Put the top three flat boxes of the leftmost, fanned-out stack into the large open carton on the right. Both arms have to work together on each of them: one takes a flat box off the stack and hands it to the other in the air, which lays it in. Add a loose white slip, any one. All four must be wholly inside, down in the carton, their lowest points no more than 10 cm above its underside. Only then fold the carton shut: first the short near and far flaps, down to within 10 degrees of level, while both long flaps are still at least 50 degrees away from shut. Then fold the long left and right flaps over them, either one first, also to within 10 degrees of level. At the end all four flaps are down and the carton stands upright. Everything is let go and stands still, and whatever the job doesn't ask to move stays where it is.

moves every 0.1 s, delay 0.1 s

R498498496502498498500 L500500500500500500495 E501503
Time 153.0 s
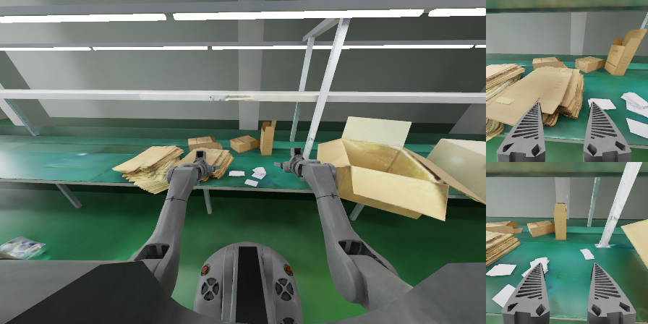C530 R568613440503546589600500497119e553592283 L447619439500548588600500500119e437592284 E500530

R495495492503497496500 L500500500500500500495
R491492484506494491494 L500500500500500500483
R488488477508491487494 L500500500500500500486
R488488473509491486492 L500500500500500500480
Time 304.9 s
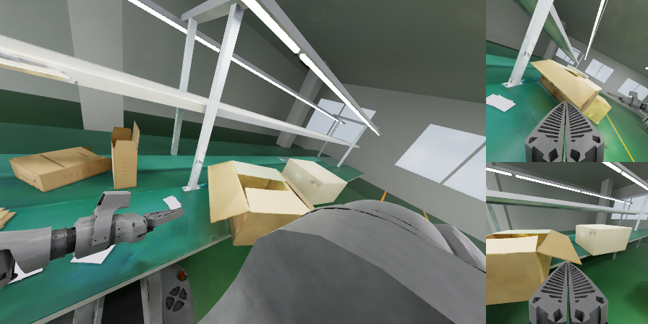C523 R655601370486525596599500515000e596576240 L479608345569518570569453445000e407584201 E460530

L513513507509503509500
L518518509512504512500
L520519510513504512500
L520519511514504513500
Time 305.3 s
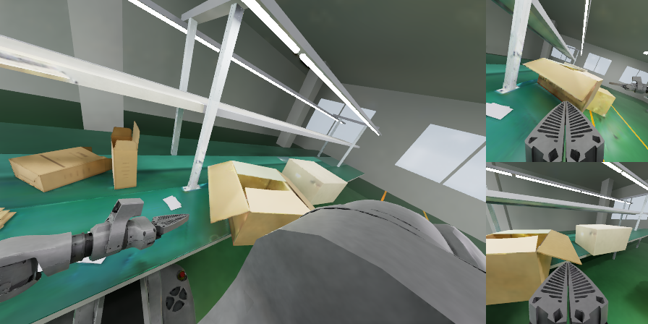C523 R655601370486525596599500515000e596577240 L486616347570518569571473436000e408586205 E460530

R499505502 L520518512513504513500
R499510504 L520517513513504512500
R498520508 L522513516510503508500
R497527511 L523509519507502505500
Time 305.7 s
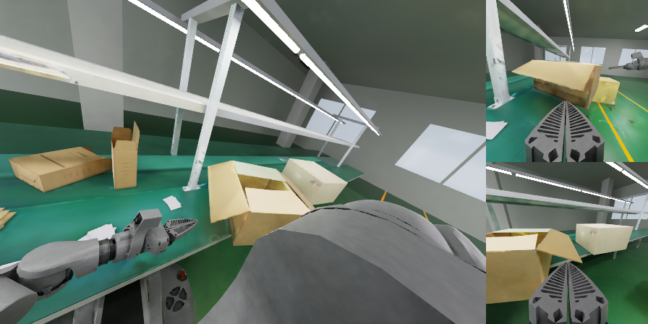C523 R654606371486526596599500515000e595578242 L496625352571518568570496429000e412589213 E460530

R496527514 L523504524504501503500
R496525517 L523501526
R496517523 L524500527
R494508528 L524502527
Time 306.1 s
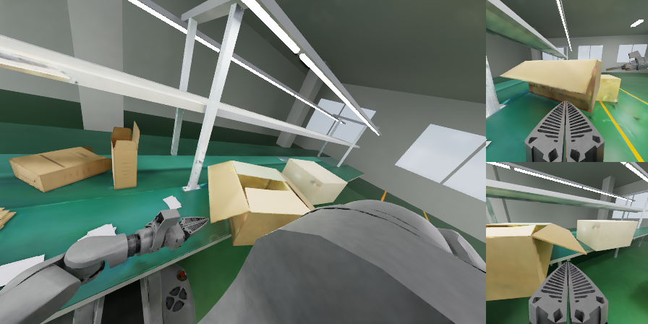C523 R652616378486526595599500515000e594582249 L506627361571518568569500428000e417592223 E460530

R493501533 L519498523
R492500534 L513492518
R492500534 L502484510
R492500534 L493478503
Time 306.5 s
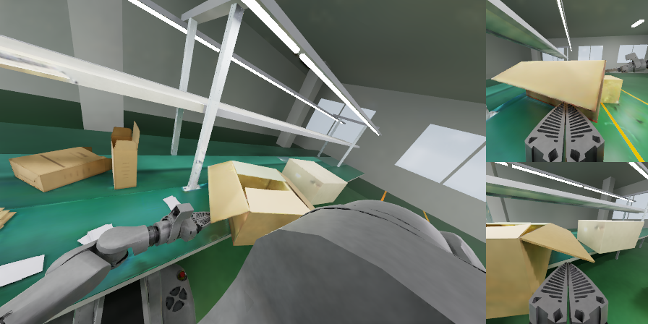C523 R648617391486525596599499515000e595584256 L511624368571518568569500428000e420592229 E460530

R498493528 L486471499
R503487523 L484469497
R510479514 L487467496
R515470508 L491467497
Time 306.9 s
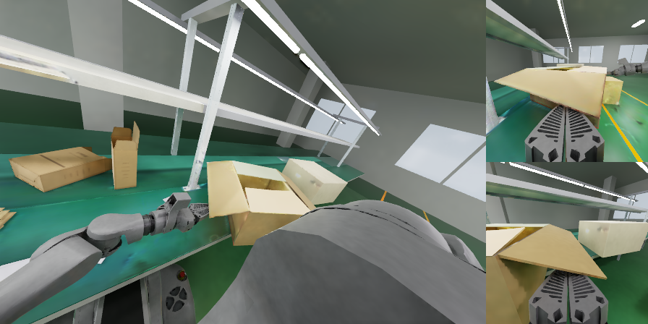C523 R649612401485525596599500515000e598583261 L505612367570518569570500428000e416590228 E460530

R513467503499500501500 L496466498499500501500
R508466501 L499464500
R503466499 L503463501
R501465498498500500500 L506464501499500501500
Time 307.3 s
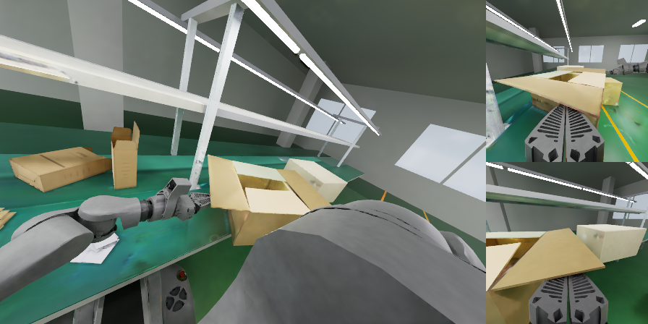C523 R652599402485526595599500515000e602579261 L505598367570519568570500428000e413587230 E460530

R498466497 L510465503499500502500
R495467496 L513465504499501502500
R491469494498500500500 L516465504
R487471492 L517464504499500502500
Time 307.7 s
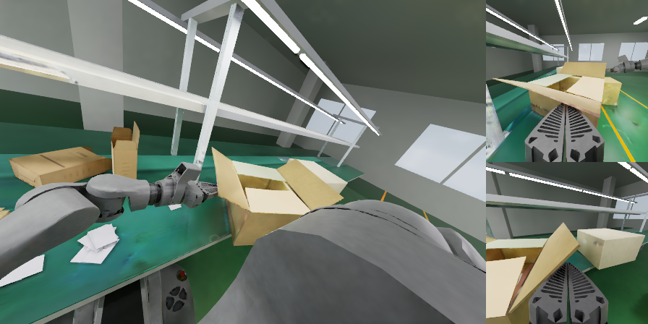C523 R650584401485527595599500515000e606574257 L509585368570523568570500428000e413584237 E460530

R483474491497500500500 L520468505
R481476490497501500500 L523469506499500502500
R478479490497501499500 L528476506498501502500
R475483489497500500500 L532479506499501502500
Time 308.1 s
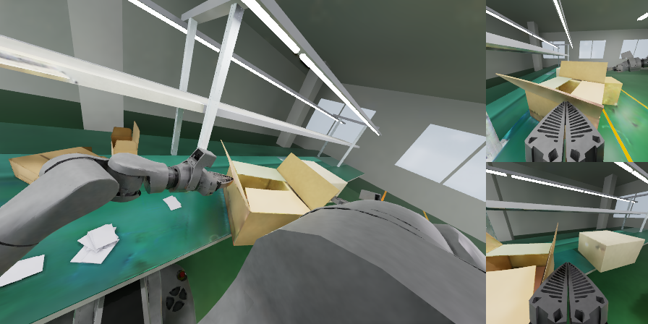C523 R642573398486530594599500515000e607571252 L518575371569527567570500428000e417581249 E460530

R472487488497500500500e496501490 L533484507498501502500
R471490487497500500500e494503490 L534485507498501502500
R468493488498500500500 L534488508498500502500
R468496487497500500500 L534491508497500502500
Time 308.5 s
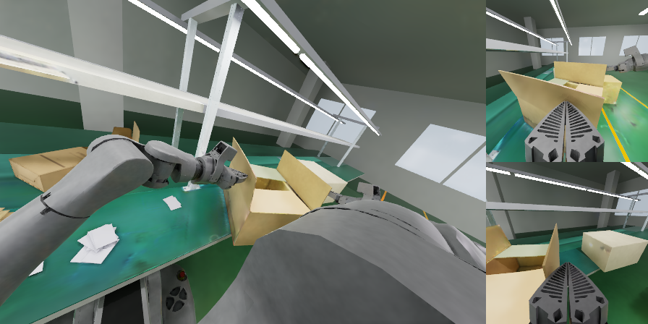C523 R630568394486533593599499515000e605571248 L531569374568531567570501429000e425577260 E460530

R468501487497500501500 L534499507497501502500e518483525
R469505487497500500500 L535505507497501503500e515482523
R469509487497501500500 L531507510498500503500
R469512487497501500500 L533508509497500503500
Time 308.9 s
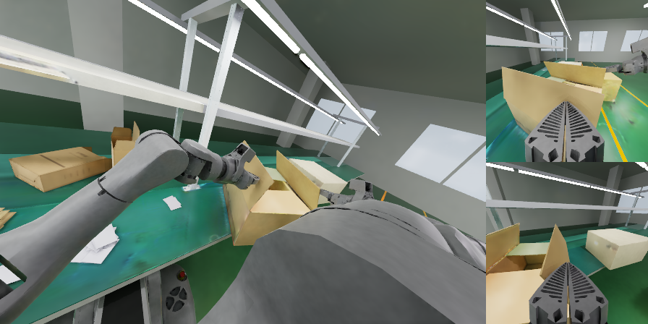C523 R617569390486536592599499515000e601573244 L544572377567537565569500428000e434571270 E460530

R470517488497500500500 L531511509497500503500
R471520489496500500500 L530513508497500504500e515478519
R475524491497500500500 L526518507497500504500e510477517
R476527492497500501500 L520520509497500504500
